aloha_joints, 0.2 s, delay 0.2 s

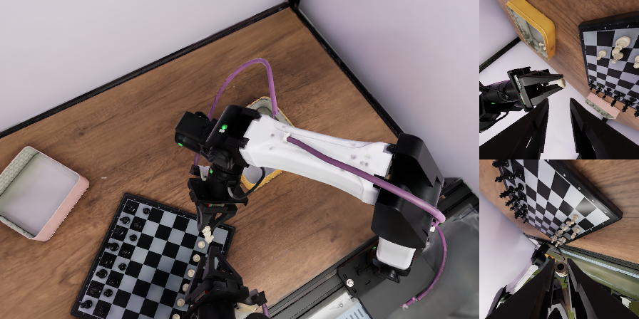R joints 32 113 93 -69 -44 47, 255 -5 140, -37 59 -72, -36 -80 -47, 17. L joints -77 74 45 -16 -46 94, 194 17 175, 82 -29 -49, -13 74 -66, 29. Camera 152 -9 750, 29 -19 -94, -52 -86 2
[-1.341, 1.295, 0.782, -0.279, -0.810, 1.636, 0.33, 0.560, 1.977, 1.619, -1.208, -0.767, 0.826, 0.19]

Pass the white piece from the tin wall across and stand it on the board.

[-1.341, 1.296, 0.779, -0.272, -0.827, 1.634, 0.33, 0.568, 1.955, 1.624, -1.208, -0.783, 0.838, 0.13]
